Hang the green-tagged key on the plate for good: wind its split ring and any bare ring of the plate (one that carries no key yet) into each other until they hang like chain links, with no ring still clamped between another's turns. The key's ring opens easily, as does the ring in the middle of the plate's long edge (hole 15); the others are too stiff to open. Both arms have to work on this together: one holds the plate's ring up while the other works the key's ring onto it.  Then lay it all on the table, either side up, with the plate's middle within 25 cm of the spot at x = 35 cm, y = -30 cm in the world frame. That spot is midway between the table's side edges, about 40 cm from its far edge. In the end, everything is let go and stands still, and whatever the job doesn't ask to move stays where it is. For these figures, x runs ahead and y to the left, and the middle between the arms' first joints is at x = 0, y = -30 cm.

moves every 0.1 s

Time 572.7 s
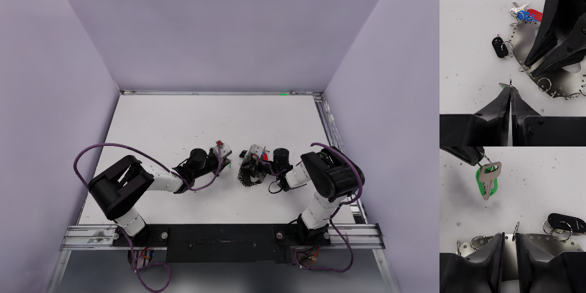C559 R523708348415532541542497591012 L515689351579535550551507415004

R505500505498527499500
R506500505498528499500
R507500505498522499500
R508500504498516500500
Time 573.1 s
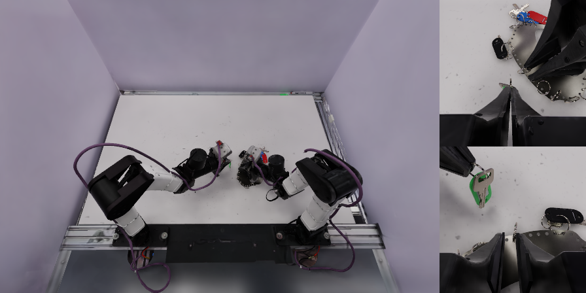C559 R522708348424534555558497582012 L515689351579535550551507415004

R509500504498510500500
R509500502499507500500
R507500501500505500500
R507500500500505500500
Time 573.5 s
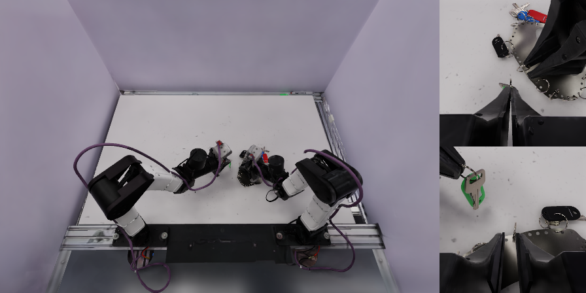C559 R522708349426534559562498579012 L515689351579535550551507415004

R506500500500504500500
R504500500
hold
hold
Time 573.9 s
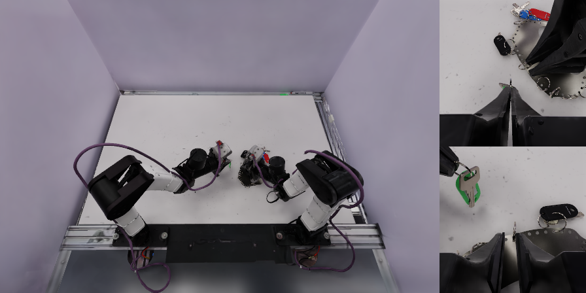C559 R524708349428534561564498577012 L515689351579535550551507415004

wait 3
R502500502
R503500504
R503500504
R501500502
R499500500
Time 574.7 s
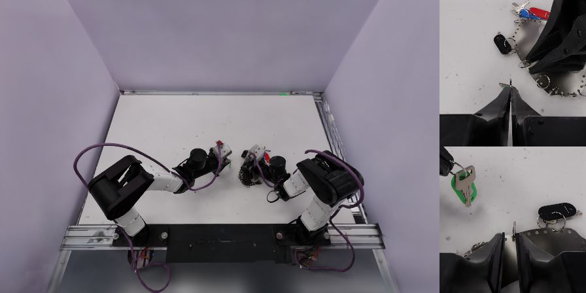C559 R524708350429534561565498576012 L515689351579535550551507415004

R498500499
R498500499
R497500499
R498500499
R498500499
hold
R498500500
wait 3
R499500500
R499500499
R499500499500499499495
R499500499500499500495
hold
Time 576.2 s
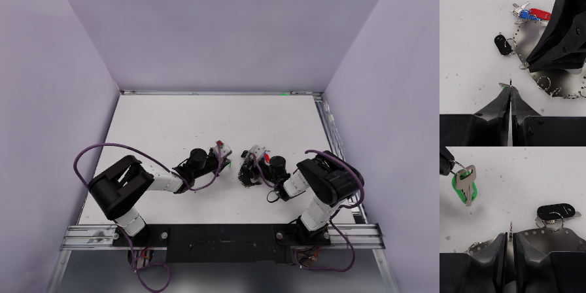C559 R524708350429534561564497577006 L515689351579535550551507415004

hold
hold
hold
hold
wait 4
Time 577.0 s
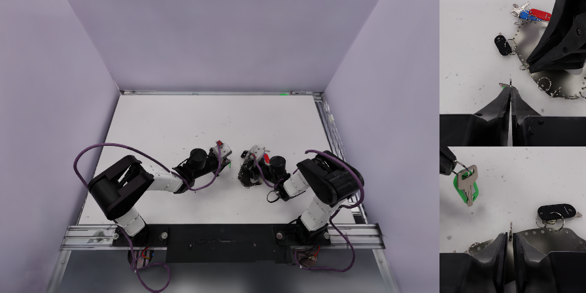C559 R524708349428534561564497577005 L515689351579535550551507415004

R500500500500500500495
R500500500500500500495
hold
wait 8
L494503506495497505497
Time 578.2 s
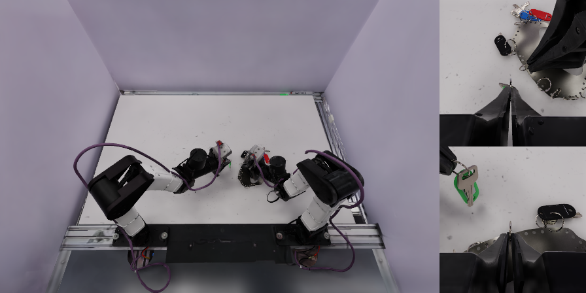C559 R524708349428534561564498577002 L515689351579536550551507414004

L487505511490493510497
L479505514487490515497
L474497517486488516497
L468493511485487518497
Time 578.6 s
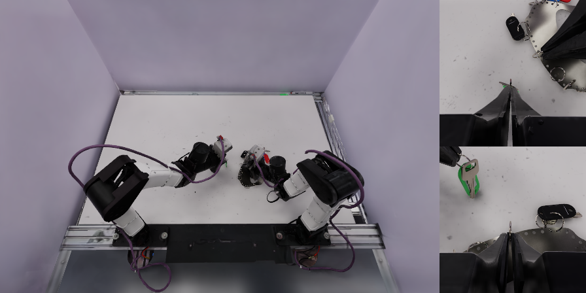C559 R524708349428534561564498577002 L510692354570551551557505418004

L463494506484486519497
L457494499483486520497
L453493494483486521497
L463495495481489521497
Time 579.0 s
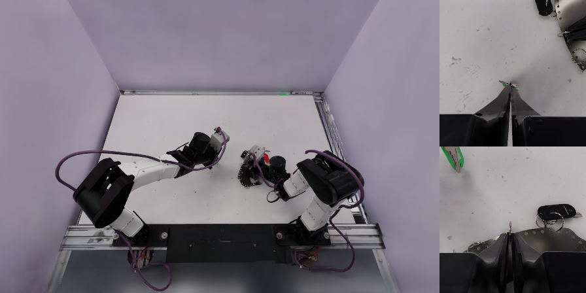C559 R524708349428534561564498577002 L500691356553569549565504424004

L476496497480492520497
L487499499479495520497
L489508498477496521497
L487513495476496523497
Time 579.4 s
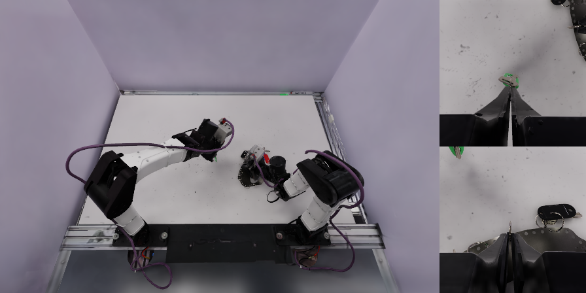C559 R524708349428534561564498577002 L500689359540584538566503425004

L486511494476496523497
L487506494476496522497
L487504493476496522497
L486503492476496522497
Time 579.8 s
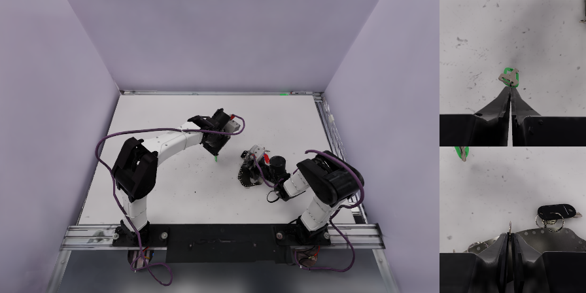C559 R524708349428534561564498577002 L502692361523595521567500426004

L484503490476496523497
L483502489476496523497
L482501488475496523497
L481499486475497524497
